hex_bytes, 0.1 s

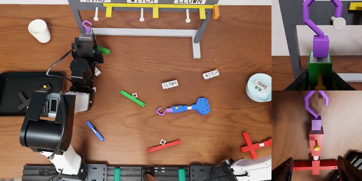R 526 819 114, -18 98 -6, 25 -1 -97, 54. L -167 715 463, 2 3 100, 100 -1 -2, 23. Camera 892, 0 94 34, 100 0 0

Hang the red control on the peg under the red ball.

80080080080080080062E8177FE8677FD8027E7EC5
